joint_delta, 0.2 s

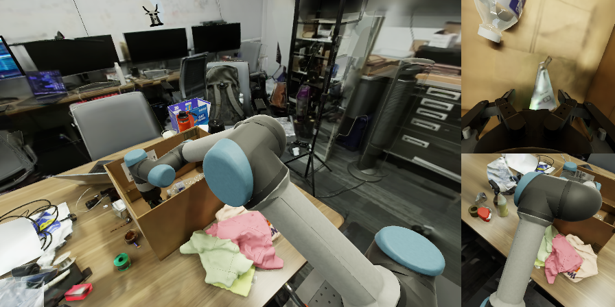R joints -180 -36 65 -113 -89 92, 761 134 60, -10 1 -99, -99 4 10, 85. Camera 170 406 765, 48 -65 -59, -83 -56 -5

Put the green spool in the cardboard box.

R500491498511500500501
